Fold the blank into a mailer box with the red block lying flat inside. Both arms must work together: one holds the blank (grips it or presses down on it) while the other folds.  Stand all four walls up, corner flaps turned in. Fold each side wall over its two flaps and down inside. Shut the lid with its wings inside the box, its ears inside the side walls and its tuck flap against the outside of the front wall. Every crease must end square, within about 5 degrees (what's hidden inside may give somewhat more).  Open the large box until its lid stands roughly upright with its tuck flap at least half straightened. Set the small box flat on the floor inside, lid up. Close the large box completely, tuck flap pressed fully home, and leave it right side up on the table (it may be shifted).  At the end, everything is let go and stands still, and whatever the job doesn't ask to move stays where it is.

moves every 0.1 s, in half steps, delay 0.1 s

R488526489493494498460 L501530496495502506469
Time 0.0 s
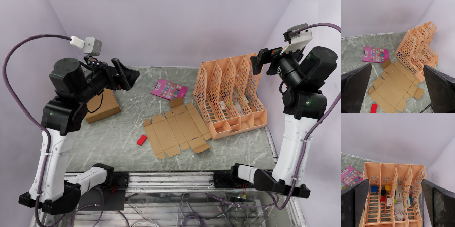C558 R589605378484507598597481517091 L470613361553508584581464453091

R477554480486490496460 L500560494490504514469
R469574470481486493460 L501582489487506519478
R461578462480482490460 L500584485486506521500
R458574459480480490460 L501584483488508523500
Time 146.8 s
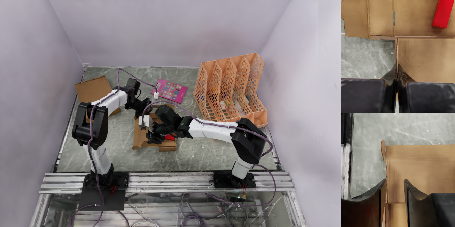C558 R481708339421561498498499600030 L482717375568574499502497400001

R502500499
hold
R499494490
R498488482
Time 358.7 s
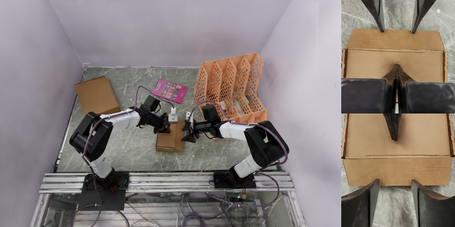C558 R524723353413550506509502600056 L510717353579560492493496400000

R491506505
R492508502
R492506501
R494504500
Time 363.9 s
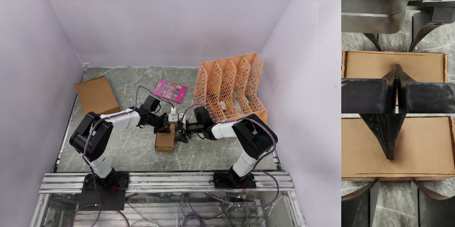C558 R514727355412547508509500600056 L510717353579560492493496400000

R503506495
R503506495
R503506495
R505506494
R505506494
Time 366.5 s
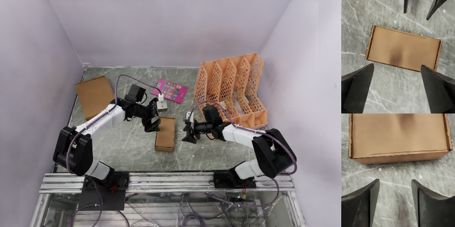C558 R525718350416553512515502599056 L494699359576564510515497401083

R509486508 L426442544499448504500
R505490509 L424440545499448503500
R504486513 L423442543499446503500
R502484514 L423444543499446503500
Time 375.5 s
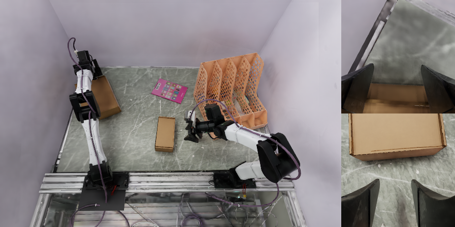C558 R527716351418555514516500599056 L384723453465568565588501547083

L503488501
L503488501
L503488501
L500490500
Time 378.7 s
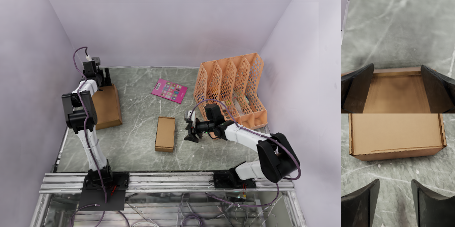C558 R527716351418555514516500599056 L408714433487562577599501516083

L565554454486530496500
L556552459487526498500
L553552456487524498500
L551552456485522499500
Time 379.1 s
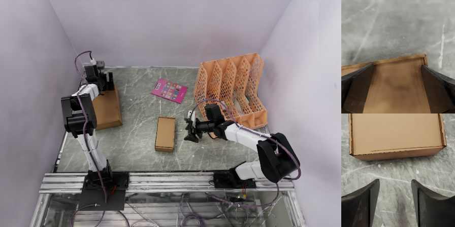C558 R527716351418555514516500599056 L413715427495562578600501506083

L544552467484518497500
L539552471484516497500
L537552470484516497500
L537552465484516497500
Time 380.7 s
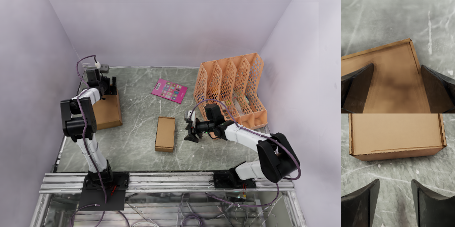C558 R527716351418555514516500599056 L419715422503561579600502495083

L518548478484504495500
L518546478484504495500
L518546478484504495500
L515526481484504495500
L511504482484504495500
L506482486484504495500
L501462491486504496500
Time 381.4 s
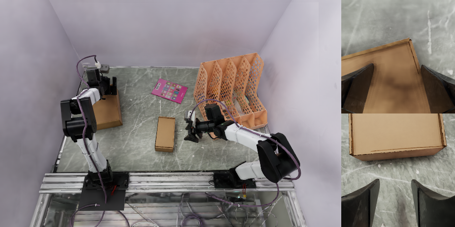C558 R527716351418555514516500599056 L420715422504563578600502493083

L477456499486488494500
L451454511488472495500
L428450523491458497500
L413456532491450499500
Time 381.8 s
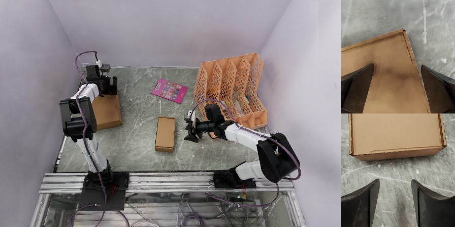C558 R527716351418555514516500599056 L421712419506571570600498493083

L400470529487444498500
L392478524485440499500
L390478522485438500500
L391474520485438500500
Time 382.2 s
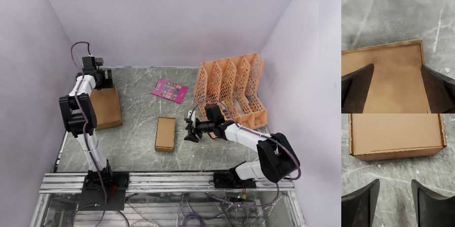C558 R527716351418555514516500599056 L414709422497576565600497508083

L393472519486438502500
L392472515486438502500
L394490509485440500500
L394506504484442497500
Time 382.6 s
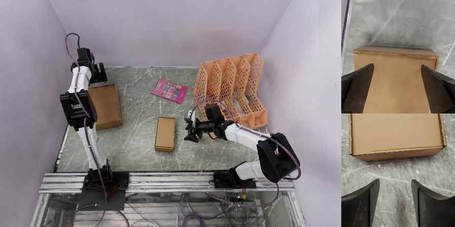C558 R527716351418555514516500599056 L403706427483582554595498532083

L395522500482444495500
L397528499482446495500
L419520490487458498500
L443528478490468501500
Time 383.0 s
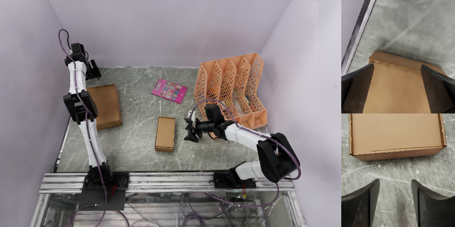C558 R527716351418555514516500599056 L392709431477587544587498550083

L464534465490478501500
L465520484500482506500
L461504498509482508500
L463506501509484508500
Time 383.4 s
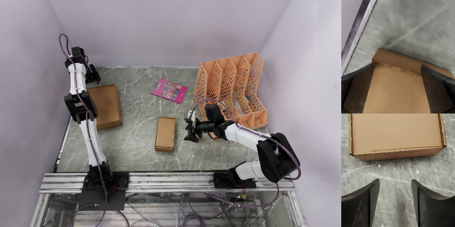C558 R527716351418555514516500599056 L391716428477590537584500554083

L463512501506484506500
L462518499504484507500
L462522499504484505500
L462528499504484505500
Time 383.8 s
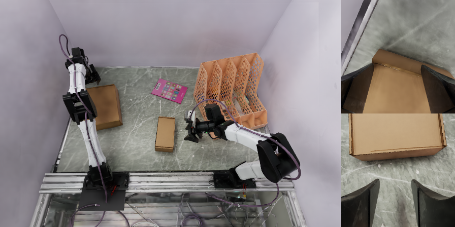C558 R527716351418555514516500599056 L390716428476589539584499554083

L464534499502484506500
L464538499501484504500
L464538499501484504500
L464538499499484504500
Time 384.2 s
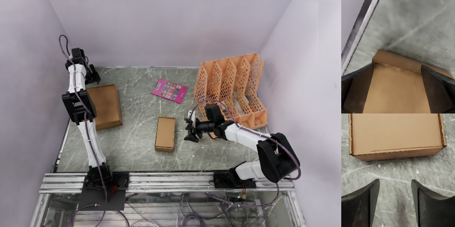C558 R527716351418555514516500599056 L390716428475588540584499554083

L464538499499484504500
L464538499499484503500
L464538499499484503500
L464538499499484503500
L464538499499484503500
L464538499499484503500
L466508492499484503500
L466478486499486503500
L460466487499484503500
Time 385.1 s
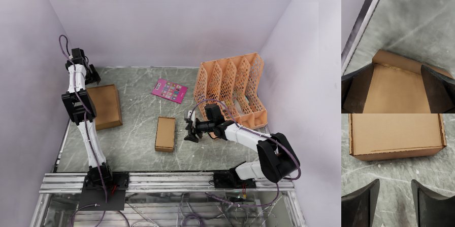C558 R527716351418555514516500599056 L390716428475588540584499554083

L453454490499482504500
L445462505504480505500
L442480504504480505500
L445500499501480504500
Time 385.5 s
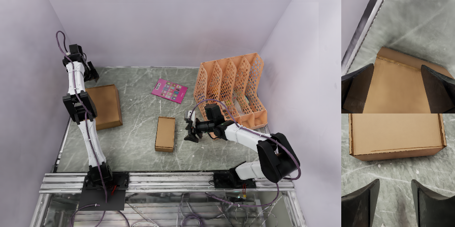C558 R527716351418555514516500599056 L389710428475588539583499555083

L451514492499482504500
L456510495502482506500
L458500501506484506500
L458492505509484508500
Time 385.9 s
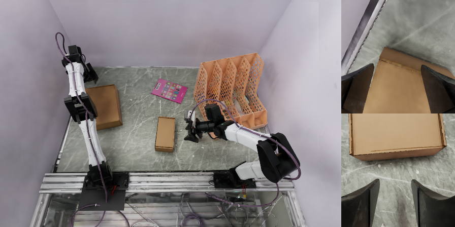C558 R527716351418555514516500599056 L388714426476591534582500557083

L456474512514484510500
L453464517518484511500
L453464517516484512500
L453464517516484512500
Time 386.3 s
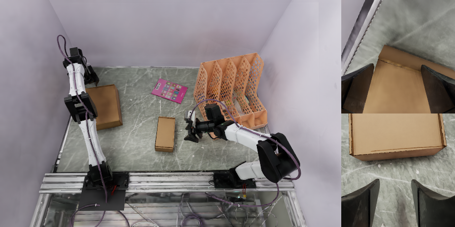C558 R527716351418555514516500599056 L389717425477592532582501557083

L457462516516486512500
L468476510511490509500
L483492505506494505500
L496494501
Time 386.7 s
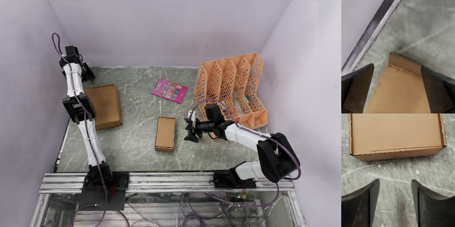C558 R527716351418555514516500599056 L383713427471589536578501562083

L504494501
L506494498
L506494498
L506492498
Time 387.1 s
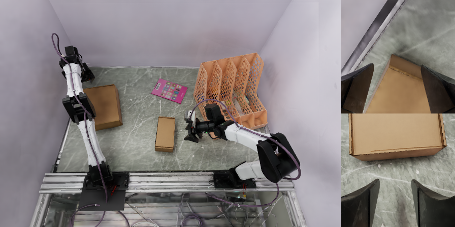C558 R527716351418555514516500599056 L382714427470588536578501563083

L506492500
L504490501
L505494503
L505498503
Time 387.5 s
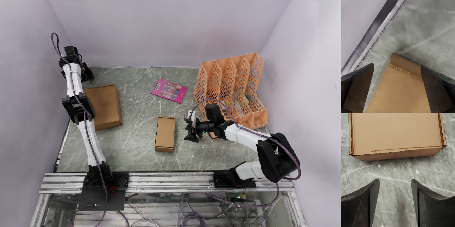C558 R527716351418555514516500599056 L382713427470588536578501563083

L504500501
hold
L498500513
L495502523505500503500
L494506521
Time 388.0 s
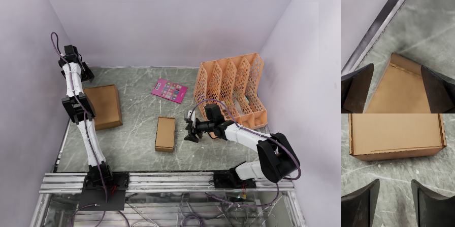C558 R527716351418555514516500599056 L382709428469586539578500563083

L502546499491500497500
L505568490484500495500
L503566491484500495500
L504564492486500494500
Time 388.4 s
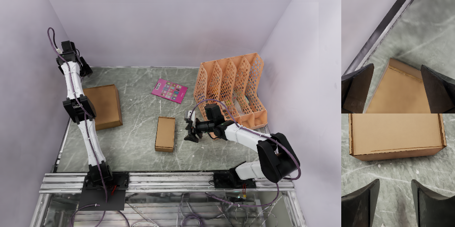C558 R527716351418555514516500599056 L381705431467583544578498563083

L504562492486500496500
L502556493488500495500
L503536495491500497500
L501510497
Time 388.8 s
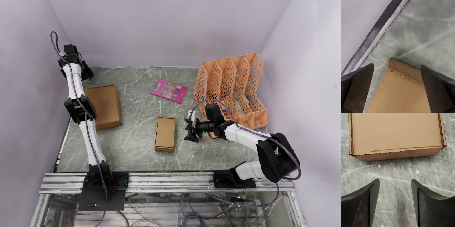C558 R527716351418555514516500599056 L381713429469587538578500563083

L499488503
L497482505
L499488504
L499490503
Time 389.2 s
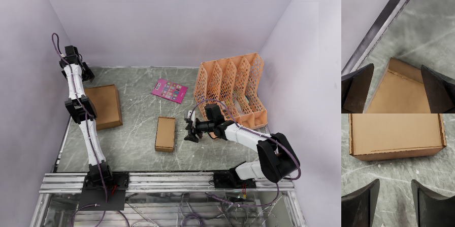C558 R527716351418555514516500599056 L381714429469587537578500563083

L499490503
L499492503
L499492503
L499492503
L499492503
L499492503
L499492503
L499492503
L499492503
L499492503
L501492502
L501494502
L500494500
L500494500
L508512498499498498500
L516532497
L519550494
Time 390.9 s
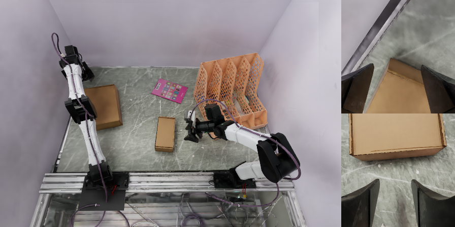C558 R527716351418555514516500599056 L381714429469587538577500563083

L518560496
L507528523513498502500
L506524525514498504500
L516522510507498502500
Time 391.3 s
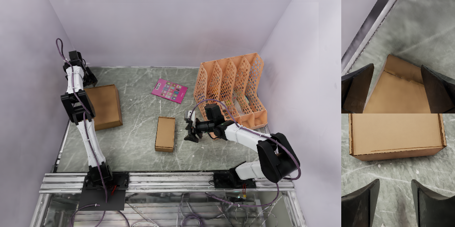C558 R527716351418555514516500599056 L384721427471589536578500563083

L527516498502500499500
L535504499503504501500
L542500499503508501500
L557504495500514500500
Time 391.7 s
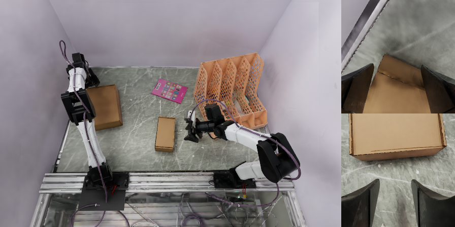C558 R527716351418555514516500599056 L388723427471588538578499562083

L567508492500518500500
L577512486498522501500
L585514484497526499500
L588514480497528499500
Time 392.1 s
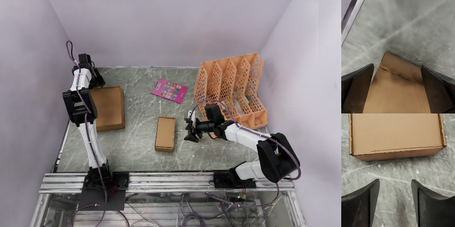C558 R527716351418555514516500599056 L395721425472587540581499558083

L588516479497530499500
L586518475497530499500
L582518474497530499500
L559518481495522497500
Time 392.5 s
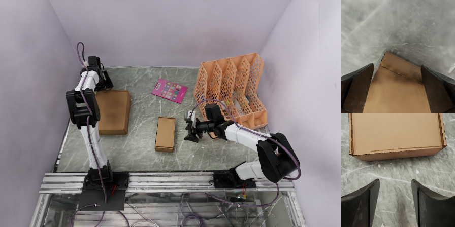C558 R527716351418555514516500599056 L409721421477587544588500547083

L553518481495520497500
L545520482495518497500
L544524473493518498500
L545522475493518498500
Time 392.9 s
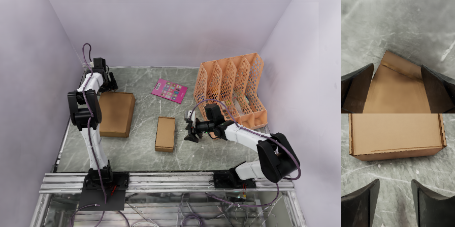C558 R527716351418555514516500599056 L416720420480586547592500540083

L541524477493516498500
L533526479492514496500
L529528480491514497500
L529528478491512497500
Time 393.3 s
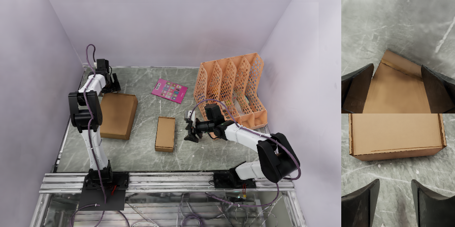C558 R527716351418555514516500599056 L420719418482585549594500535084

L531528478491514497500
L532528475491512497500
L527530479491512497500
L521530481491510497500
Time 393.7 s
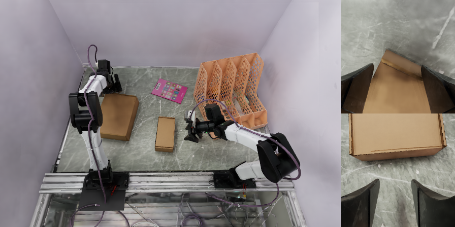C558 R527716351418555514516500599056 L422719417483585549594499533084

L516530484491508497500
L514530485489508497500
L514530485489508497500
L514530485489508497500
L514528483489506497500
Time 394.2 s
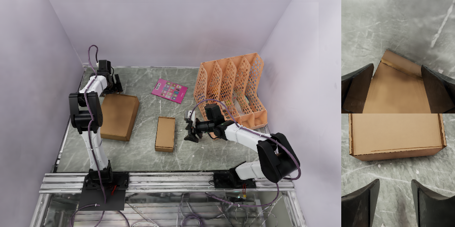C558 R527716351418555514516500599056 L423719417484585550595499531084

L512528484489504497500
L510528484491504497500
L504524486491502499500
L502524487491500499500
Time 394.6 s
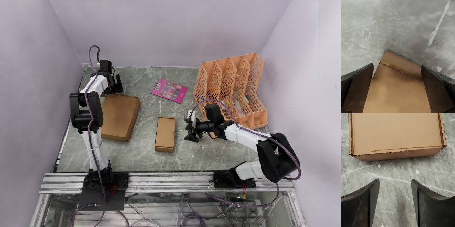C558 R527716351418555514516500599056 L425720417486586550596499529084

L500522487491500499500
L499518490492498501500
L499518490494498500500
R481490519499504504460 L499518490494498500500
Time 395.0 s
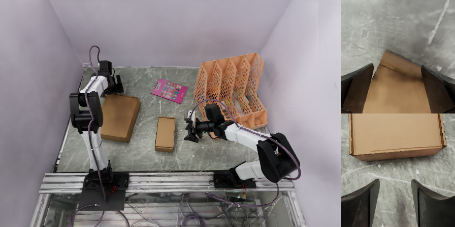C558 R527716351418555514516500599056 L425720416487586549596499528084

R460476540501506508460 L499518492494498500500
R462478539501506508460 L499516490494498500500
R452470553503508510482 L498516492494498500500
R447466557503508510489 L498510492
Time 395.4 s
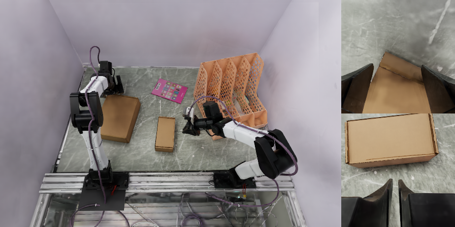C558 R524714355416553515518501598005 L425722415487587548596499528084

R454472548502508508500 L496496501
R450470556505510509500 L494484508505498503500
R449470558503512510500 L493480513509498503500
R457476549502510508500 L493480513509500503500
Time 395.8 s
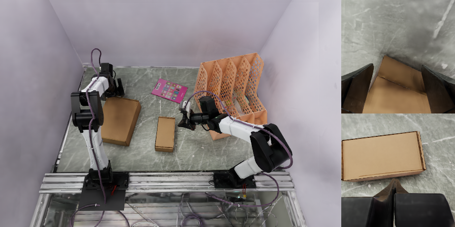C558 R518710361414549517521501598000 L426725413488589543596499528084

R447484557504508507500 L493480513508500504500
R440496557504508507500 L493482513508500504500
R429502562504508507500 L493482513507500502500
R424504566504508507500 L493482513507500502500
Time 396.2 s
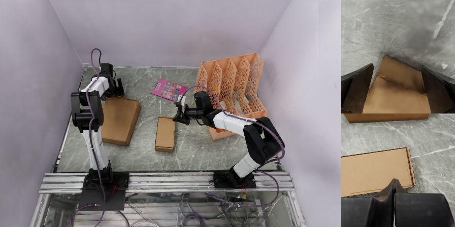C558 R510708369413546519522501597000 L426725413488589543596499528084

R424498570504510507500 L495482512507500502500
R426494570507510508500 L495482512507498502500
R424494570507510508500 L497484511507498502500
R425500568505510509500 L497484511506500500500
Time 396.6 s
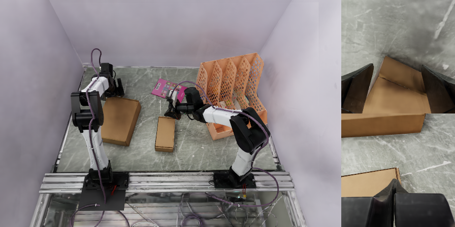C558 R499709377412543521524502597000 L425725413487589544596500528084

R426500565505510509500 L499484511506500500500
R424502566505510509500 L501486508
R424500566505508509500 L502486508
R426500565504508507500 L502490506
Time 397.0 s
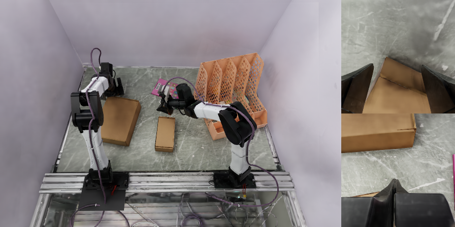C558 R489711386411540523526502597000 L425724414487588545596500528084

R433512555504508507500 L501496504
R440524542504508507500
R445532532504506507500
R450532528504506507500
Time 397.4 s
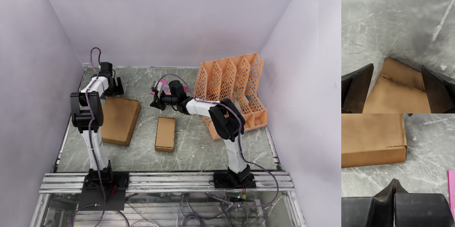C558 R481712393410537525527501596000 L425723414487588546596500529084

R456522527504506507500
R467506523504506507500
R469500522506504506500
R471500520506504506500
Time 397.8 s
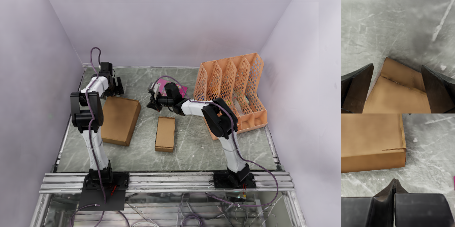C558 R476718396410536525528502596000 L425723414486588546596500529084

R470504518506504505500
R473512515503504503500
R473514513503504503500
R473512515503504503500
